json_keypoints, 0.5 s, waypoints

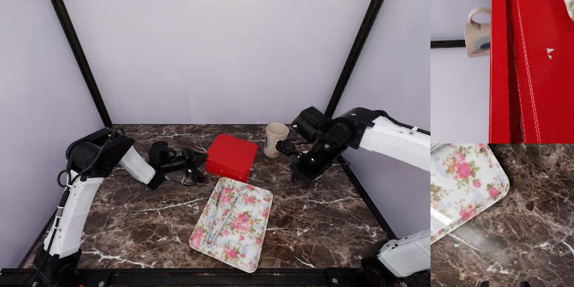R 228 -236 172, 20 15 -97, 59 -81 0, 22. L 422 49 75, 38 -92 -8, -2 8 -100, 13. Camera -171 11 658, 76 0 -65, 0 -100 0
{"right": {"points": [204.0, -253.5, 288.4, 215.8, -218.8, 172.2, 240.5, -253.0, 172.1]}, "left": {"points": [376.0, 159.2, 84.7, 421.2, 49.9, 58.8, 421.9, 47.4, 91.4]}}

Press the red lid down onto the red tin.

{"right": {"points": [237.4, -228.8, 278.3, 258.7, -200.8, 163.1, 270.4, -217.0, 163.0]}, "left": {"points": [373.9, 164.2, 81.8, 418.6, 55.3, 48.7, 420.1, 51.9, 96.4]}}
